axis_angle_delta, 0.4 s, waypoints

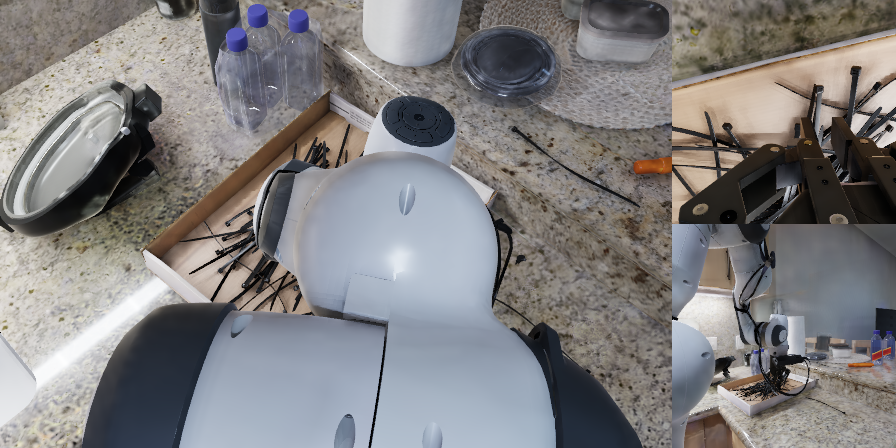R 537 211 49, 5 13 -99, -92 39 1, 18. Camera 98 12 861, 49 28 -82, 50 -86 0

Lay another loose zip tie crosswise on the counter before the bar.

position: -0.4 -0.6 -2.5; rotation: 0.16 -0.47 -0.87 1.3; gripper: 1.7
